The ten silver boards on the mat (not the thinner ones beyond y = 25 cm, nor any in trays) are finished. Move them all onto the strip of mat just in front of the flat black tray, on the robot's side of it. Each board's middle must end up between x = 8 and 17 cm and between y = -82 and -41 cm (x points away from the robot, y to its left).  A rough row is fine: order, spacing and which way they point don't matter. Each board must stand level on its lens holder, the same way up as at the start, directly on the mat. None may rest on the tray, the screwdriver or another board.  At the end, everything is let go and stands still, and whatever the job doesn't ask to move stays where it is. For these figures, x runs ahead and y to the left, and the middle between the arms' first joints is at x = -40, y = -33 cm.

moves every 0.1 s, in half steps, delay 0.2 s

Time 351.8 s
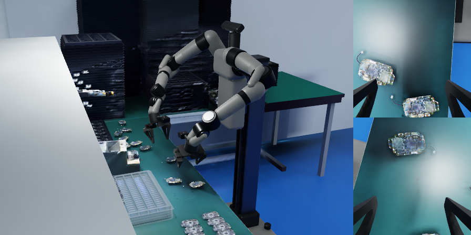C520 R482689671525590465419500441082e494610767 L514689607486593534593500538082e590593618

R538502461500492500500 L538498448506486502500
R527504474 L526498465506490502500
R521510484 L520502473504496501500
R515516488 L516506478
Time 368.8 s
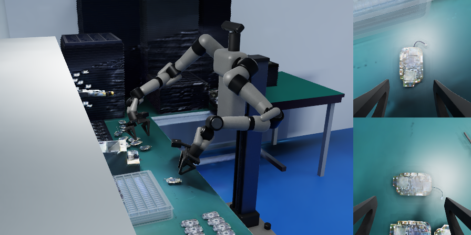C520 R456693693539582458427500432082e498623776 L504694603443582498496500600053e607642635

R503504497 L496500499
R501504496 L497498497
R503504497
R503504497
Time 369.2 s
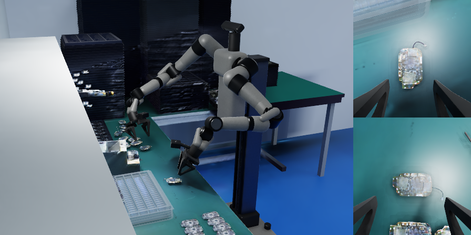C520 R457693692539582458427500432082e498623775 L503695603443582498496500600053e607642634

hold
hold
hold
hold
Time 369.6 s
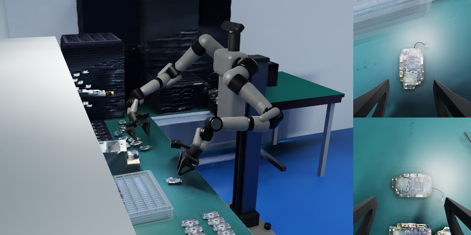C520 R457694692539582458427500432082e498623775 L503694603443582498496500600053e606642634

hold
R507514494 L492516499
R510528489 L483530500
R518538485 L482532498
R517534487 L481522493
R513524488 L482516491
R508516490 L485514495
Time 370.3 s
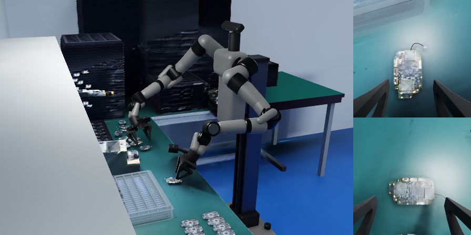C520 R459699690538582458426500432082e498626773 L500700603443582500497498600053e604643634

R505512491 L489510496
R507512494 L491506495
R504510495 L491506495
R504510495 L493506495
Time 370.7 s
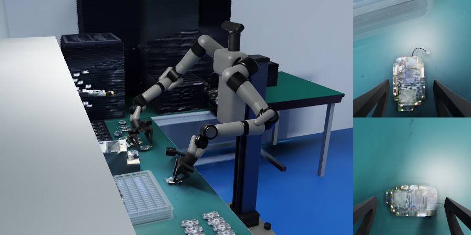C520 R460703688538582458426500432082e499628771 L498703603443582499497499600053e601643634

R504508495 L493506495
R506508496 L493506495
R504508495 L492508497
R503508499 L494504498
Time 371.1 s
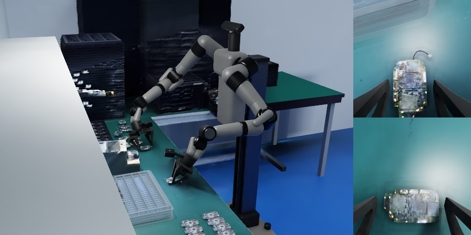C520 R461705687538582458426500432082e499629770 L497705603443582499497499600053e600644634

R503502499500502500470 L497500497497496501470
R500500500500502500470 L499498496497496501470
R500500500500500500481 L501500498500498500482
R497500503501500498487 L501500498500500500488
